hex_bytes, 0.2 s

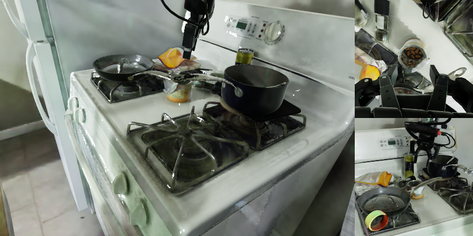R 44 179 645, -9 98 15, -25 12 -96, 61. Camera 342, 3 53 85, 100 -5 0

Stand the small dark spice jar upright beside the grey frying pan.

8BC6AF88284C7CB8C64FF
